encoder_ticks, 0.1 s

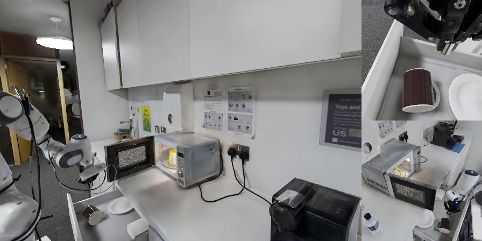R joints 9 -15 26 -156 32 158 -77, 387 248 31, 20 23 -95, 98 -14 17, 0. Camera -89 -780 556, 80 58 -15, 59 -81 -2
2151,1878,2340,272,2413,3848,1176,0

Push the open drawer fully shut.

2156,1909,2380,310,2359,3820,1206,0
